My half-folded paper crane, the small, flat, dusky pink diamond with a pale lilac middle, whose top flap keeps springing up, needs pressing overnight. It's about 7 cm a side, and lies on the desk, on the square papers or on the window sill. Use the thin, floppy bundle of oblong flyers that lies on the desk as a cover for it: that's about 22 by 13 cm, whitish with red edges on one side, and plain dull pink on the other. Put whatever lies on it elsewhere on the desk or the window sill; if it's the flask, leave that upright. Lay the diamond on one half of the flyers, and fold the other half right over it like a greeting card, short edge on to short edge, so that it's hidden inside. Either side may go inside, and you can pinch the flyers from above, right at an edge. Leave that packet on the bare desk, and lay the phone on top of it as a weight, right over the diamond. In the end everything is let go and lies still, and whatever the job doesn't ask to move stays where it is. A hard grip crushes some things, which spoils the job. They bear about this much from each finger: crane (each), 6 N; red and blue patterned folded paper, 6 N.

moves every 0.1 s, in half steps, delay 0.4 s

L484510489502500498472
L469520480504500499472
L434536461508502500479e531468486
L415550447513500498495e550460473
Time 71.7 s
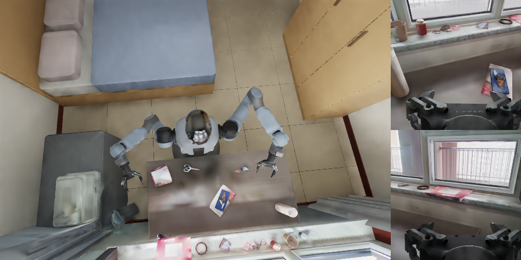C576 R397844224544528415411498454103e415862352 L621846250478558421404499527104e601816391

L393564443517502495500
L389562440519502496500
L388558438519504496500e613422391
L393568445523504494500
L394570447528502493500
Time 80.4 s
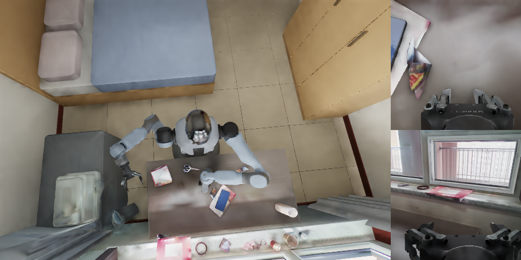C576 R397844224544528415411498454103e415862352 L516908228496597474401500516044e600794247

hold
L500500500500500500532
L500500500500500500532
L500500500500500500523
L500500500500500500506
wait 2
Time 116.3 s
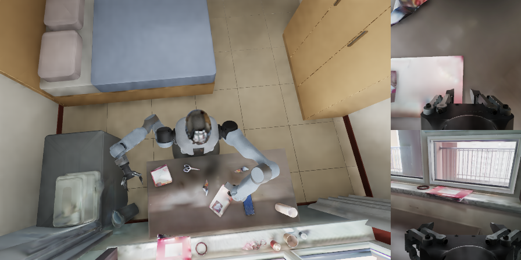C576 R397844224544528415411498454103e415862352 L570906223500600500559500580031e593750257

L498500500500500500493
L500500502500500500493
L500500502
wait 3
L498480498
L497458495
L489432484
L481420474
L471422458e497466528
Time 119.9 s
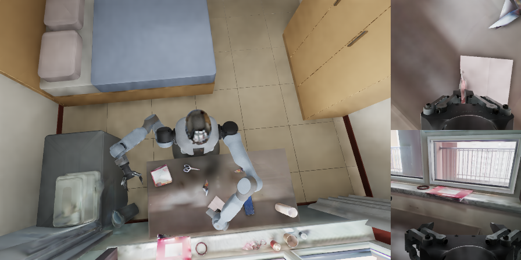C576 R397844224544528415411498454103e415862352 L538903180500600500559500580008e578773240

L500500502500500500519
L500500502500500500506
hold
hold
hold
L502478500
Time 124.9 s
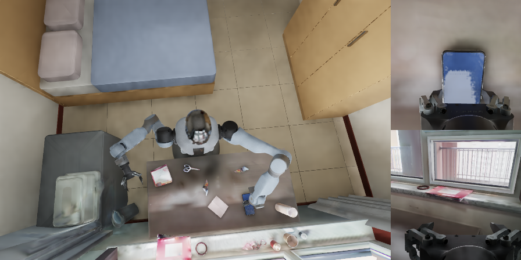C576 R397844224544528415411498454103e415862352 L607907196505597475599500516075e622769274

L500494500
hold
hold
L480496498500494500490
L460494496500486500490
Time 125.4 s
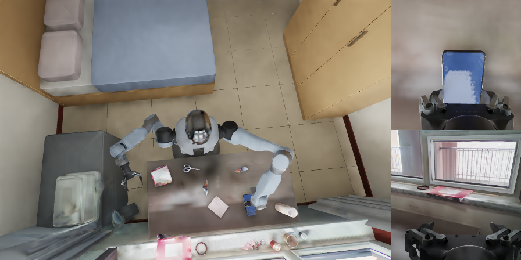C576 R397844224544528415411498454103e415862352 L607899195504597474599500516075e623764278

L417492488500476500490
L390494487500468500490
L368492487500466502490
L370494489502462500490
L368494489502462500490
L368492485500462500490e432520430
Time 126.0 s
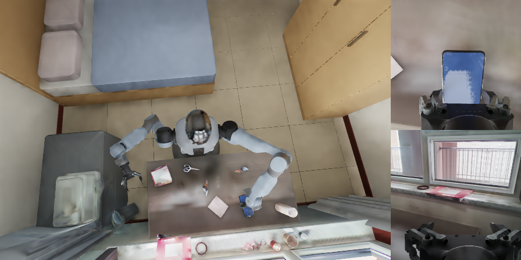C576 R397844224544528415411498454103e415862352 L597897194509596475595500532075e618764273

L375492484500462500490e431526436
L375494484500462500490
L399508485498468500490
L423520485498476500490
L465540493500486500490
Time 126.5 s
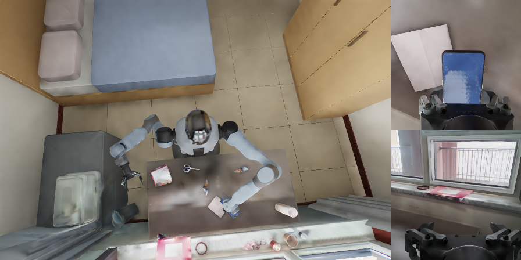C576 R397844224544528415411498454103e415862352 L564895191516597480577500563075e602765255

L485550495
L502542498
L502528500e505530495
L501510496e506518499
L500504500
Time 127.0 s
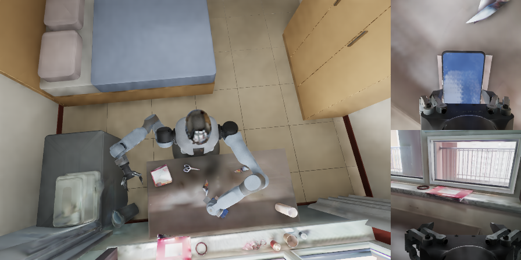C576 R397844224544528415411498454103e415862352 L545901188520597484562500578075e588772244

hold
hold
hold
hold
hold
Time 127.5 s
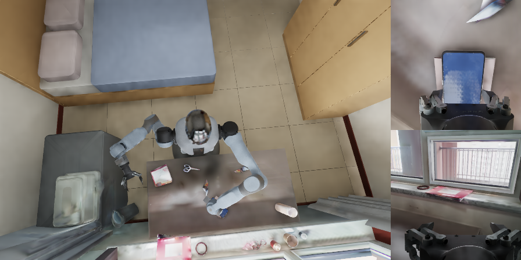C576 R397844224544528415411498454103e415862352 L545905188520597484562500578075e588777243

hold
L500500500500500500522
L500500500500500500522
L500500500500500500518
L500500500500500500506
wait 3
L495480503
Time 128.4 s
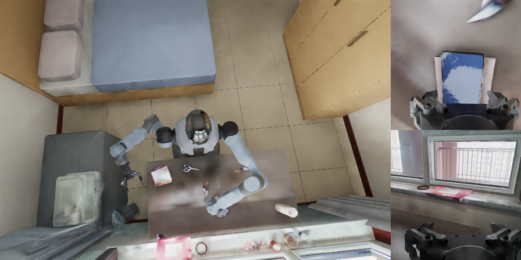C576 R397844224544528415411498454103e415862352 L545905188520597484562500578095e588777243

L491460506
L495440517499496504500
L503434529498492508500
L529440552495482515500
L545448572492474523500
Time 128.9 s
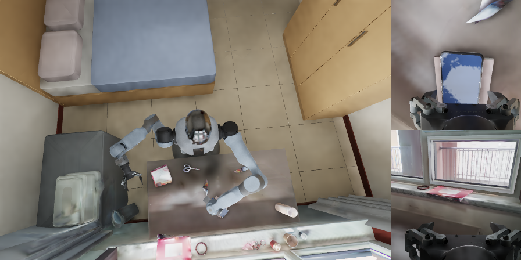C576 R397844224544528415411498454103e415862352 L544903189520597484562500579096e589776244

L562458591493466527500
L559458597492466531500
L551464585491470527500
L541472573494476521500
L523482549497484516500
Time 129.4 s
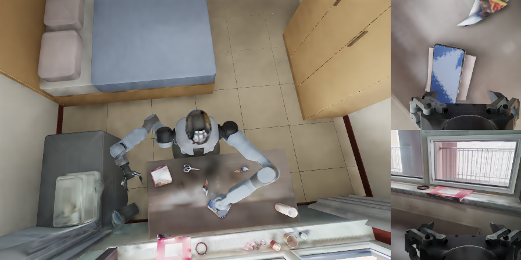C576 R397844224544528415411498454103e415862352 L552889200511598482547511588096e606769258

L517488530496490509500e526496556
L506492513e508488524
L501496506
hold
hold
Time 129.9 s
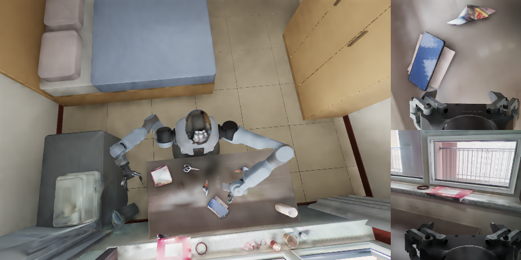C576 R397844224544528415411498454103e415862352 L563882216496597477522523595096e630772286

hold
hold
hold
hold
hold
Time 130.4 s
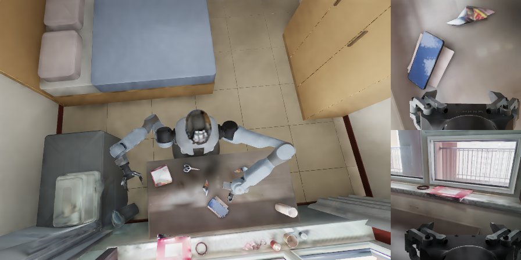C576 R397844224544528415411498454103e415862352 L564881217496597477521524595096e630771288

hold
hold
hold
hold
hold
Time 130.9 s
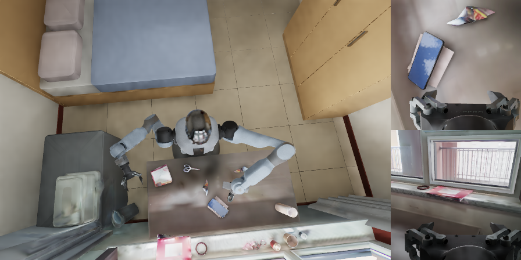C576 R397844224544528415411498454103e415862352 L564881217496597477521524595096e630771288

hold
hold
hold
hold
hold
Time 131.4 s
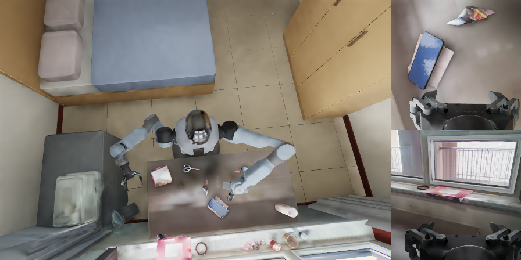C576 R397844224544528415411498454103e415862352 L564881217496597476521524595096e630771288

done
